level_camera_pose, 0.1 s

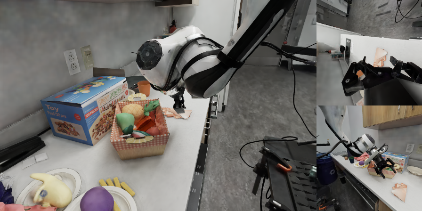R 86 297 634, 32 64 70, -2 74 -67, 88. Camera 420, -2 46 89, 100 5 0
R521574409532564570498574433088

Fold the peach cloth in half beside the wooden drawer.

done
